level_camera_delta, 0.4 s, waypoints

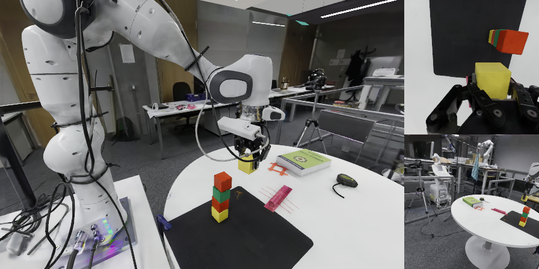R 154 313 495, 0 100 1, -60 -1 80, 50. Camera 575, -1 37 93, 100 3 0

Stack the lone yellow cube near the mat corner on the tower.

R408515515498509501460
